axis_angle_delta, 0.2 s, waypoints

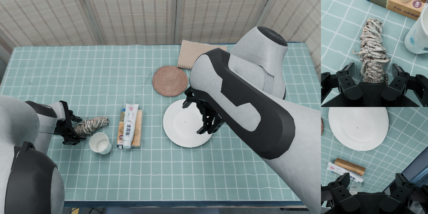R 466 -75 217, -22 37 -91, -87 -50 1, 85. L 465 342 26, 18 -38 -91, -91 -42 0, 72. Camera 223 -6 860, 39 5 -92, 7 -100 -2

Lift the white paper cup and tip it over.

right position: -0.1 0.6 0.0; rotation: -0.62 -0.07 -0.78 0.7; gripper: 8.5
left position: -0.1 0.1 0.5; gripper: 7.2
